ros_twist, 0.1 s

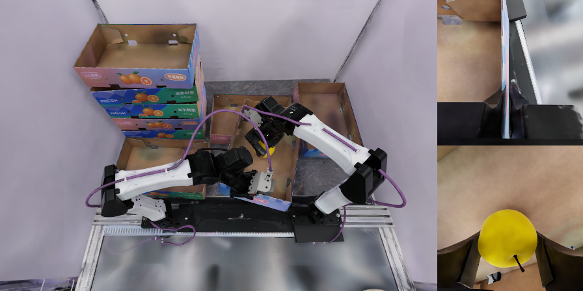R 235 -102 196, 23 27 -93, 71 -70 -3, 74. L 31 -34 226, -24 -69 -68, -96 29 4, 3. Camera -180 47 955, 49 3 -87, -1 -100 -5

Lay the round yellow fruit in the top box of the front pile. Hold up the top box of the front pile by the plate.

right_twist: {linear: {x: 0.001, y: 0.002, z: 0.005}, angular: {x: 0.00, y: 0.00, z: 0.00}}
right_gripper: {position: 0.039}
left_twist: {linear: {x: 0.000, y: 0.000, z: 0.000}, angular: {x: 0.00, y: 0.00, z: 0.00}}
left_gripper: {position: 0.000}
